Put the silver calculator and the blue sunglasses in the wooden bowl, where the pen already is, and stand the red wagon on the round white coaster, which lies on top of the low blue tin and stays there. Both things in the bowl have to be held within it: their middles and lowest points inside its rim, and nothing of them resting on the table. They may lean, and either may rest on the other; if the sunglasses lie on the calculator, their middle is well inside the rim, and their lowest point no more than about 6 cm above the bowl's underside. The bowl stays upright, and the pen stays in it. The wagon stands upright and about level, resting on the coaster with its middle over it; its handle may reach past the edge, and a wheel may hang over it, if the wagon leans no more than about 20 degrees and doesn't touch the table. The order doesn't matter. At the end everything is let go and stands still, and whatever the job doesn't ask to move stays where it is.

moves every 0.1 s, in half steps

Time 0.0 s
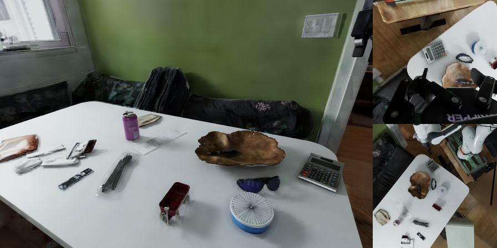C525 R617522379486597479411479460088e662427282

R501530504497496508500
R505558509494492513500
R505562509494494515500
R504576513491492517500
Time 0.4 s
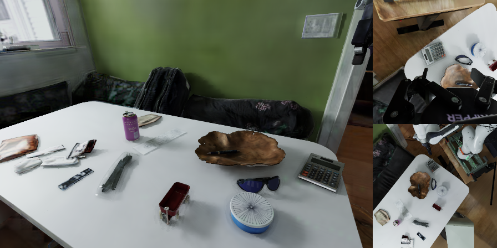C525 R618529379483596476413474458088e661427285

R500582516491490519500
R497590518491488523500
R497574518493492519500
R501578518493492519460
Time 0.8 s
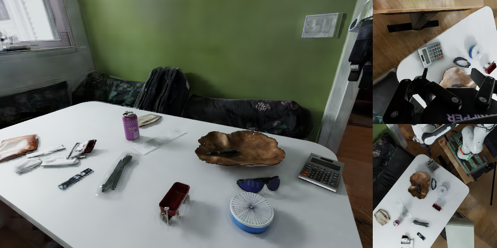C525 R619540380475592470418463456087e657426294

R501580520493490519460
R501588520493488521460
R503572521495490518460
R504576525495490518466
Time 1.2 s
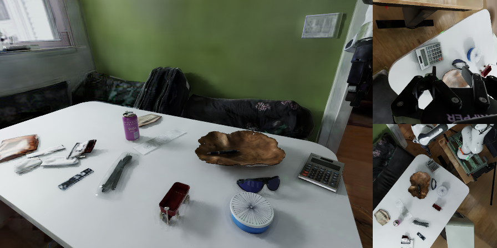C525 R620552380467588465425453454053e651427304

R502578531493490517475
R503588533493488519485
R504574529494490515494
R506578527491490517500
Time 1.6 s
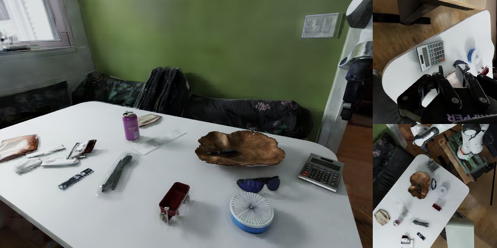C525 R620564382461583461431446452033e643431317

R506578527489488519500
R508584527489488523500
R508568525489490519500
R507570523489490519500
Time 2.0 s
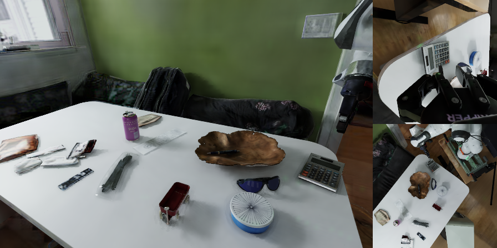C525 R621576384457578455439438451033e636438330

R503564523489490519500
R499560524491492521500
R499554522491492519500
R499546520493494517500
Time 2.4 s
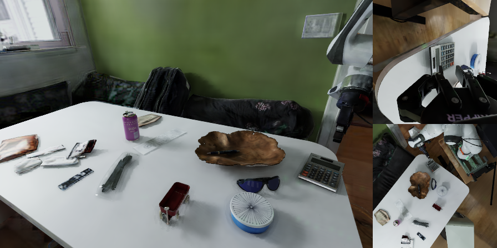C525 R622585385454574450445432451033e632446341

R497528518494496513500
R495520518496498512500
R493512517496498512500
R494510515496498512500
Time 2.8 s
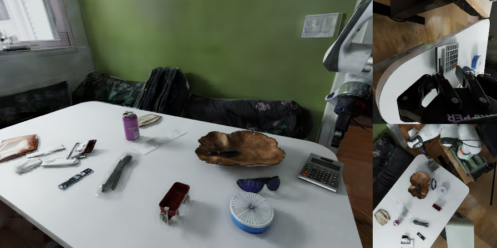C525 R623590386453571448448430451033e631451346

R494512513496498512500
R496514514496498512500
R496514512496498512500
R494512511496500512500
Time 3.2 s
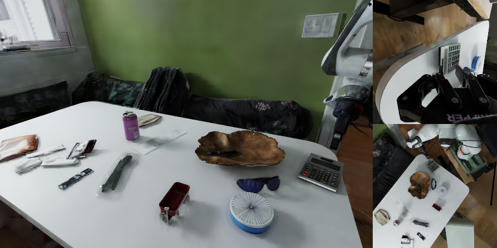C525 R623592387452570447451428451033e631454349

R494506511497500510500
R494500511497502508500
R492496511499502508500
R492492511499502508500
